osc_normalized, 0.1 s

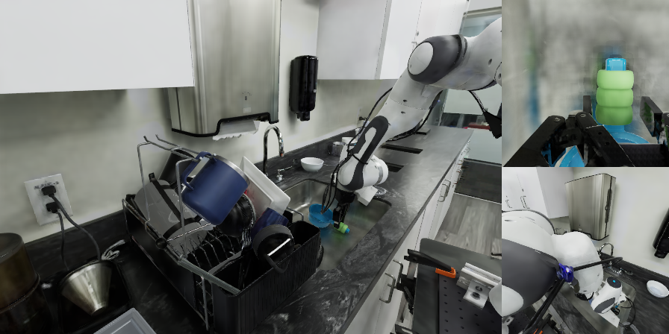R 457 -387 -110, 6 0 -100, 7 100 0, 52. Camera 241 564 472, 54 -77 -34, -82 -57 -1

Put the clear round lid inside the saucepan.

[0.000, 0.000, 0.000, 0.000, 0.000, 0.000, -0.18]
